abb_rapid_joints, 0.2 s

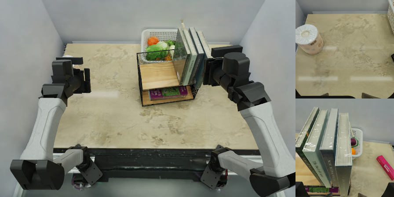R joints -38 63 78 -46 8 4, 297 -230 321, 85 13 -50, 16 -99 1, 47. L joints 46 63 63 -43 0 0, 294 309 220, 73 0 -68, 0 -100 0, 61. Camera -158 14 939, 49 0 -87, 1 -100 1
T_ROB_R: MoveAbsJ [-38.3,62.7,77.9,-45.8,8.3,4.1], vmax, fine, tool0;
T_ROB_R: g_MoveTo 46.7;
T_ROB_L: MoveAbsJ [46.2,63.1,62.6,-42.6,0.3,0.4], vmax, fine, tool0;
T_ROB_L: g_MoveTo 60.5;

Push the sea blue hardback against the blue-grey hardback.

T_ROB_R: MoveAbsJ [-38.0,60.5,71.6,-39.8,8.7,4.0], vmax, fine, tool0;
T_ROB_R: g_MoveTo 0.0;
T_ROB_L: g_MoveTo 60.2;
